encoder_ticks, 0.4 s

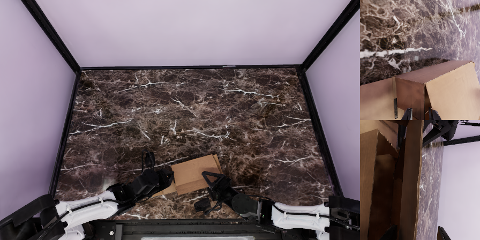R joints 78 97 27 49 26 -69, 180 -31 101, 65 69 -33, 37 10 92, 42. L joints -58 88 26 21 -3 -79, 199 98 53, 44 -62 -65, 19 -64 74, 15. Camera 40 58 908, 42 0 -91, -1 -100 -1
2939,3156,2355,2605,2339,1262,42,1393,3044,2342,2289,2018,1150,15

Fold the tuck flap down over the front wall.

2939,3156,2355,2605,2339,1262,42,1394,3081,2330,2331,2029,1165,15
